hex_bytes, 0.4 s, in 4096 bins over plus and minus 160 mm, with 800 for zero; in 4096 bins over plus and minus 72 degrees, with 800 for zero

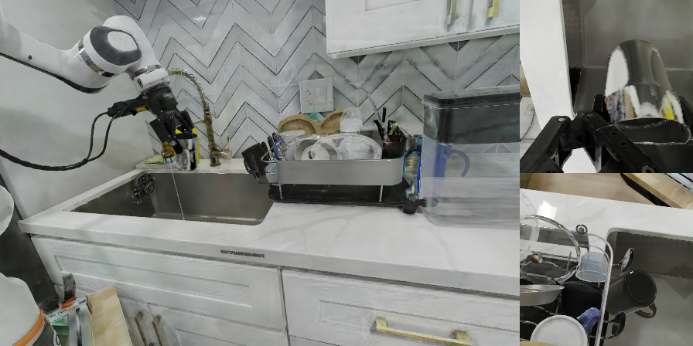R -225 147 701, 31 95 -6, 29 -3 96, 68. Camera 566, -4 33 94, 99 12 0

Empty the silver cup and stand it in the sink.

9398967E3804B42808AE6
